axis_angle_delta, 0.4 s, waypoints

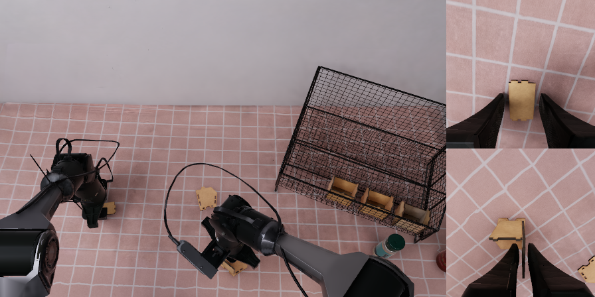R 229 -10 57, -1 -1 -100, 65 76 -1, 12. L 346 300 15, -2 0 -100, 99 13 -2, 42. Camera 18 8 939, 47 0 -88, 0 -100 1

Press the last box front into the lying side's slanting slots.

right position: 0.0 -0.1 4.4; rotation: 0.01 0.99 -0.15 0.4; gripper: 1.1
left position: 0.1 0.0 -0.2; rotation: 0.02 -0.99 0.11 0.1; gripper: 4.1
